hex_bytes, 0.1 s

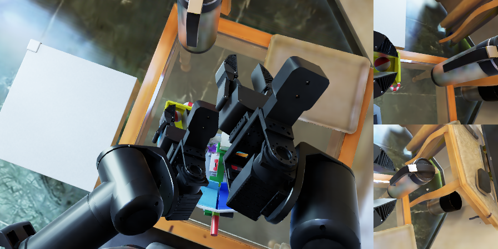R 92 624 211, 0 61 79, 91 32 -25, 40. L -17 830 180, -5 73 69, 92 30 -25, 23. Camera 1086, 0 98 19, 100 0 0

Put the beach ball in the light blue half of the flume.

8008008008008008009467F37FC80C8147F080EFFF
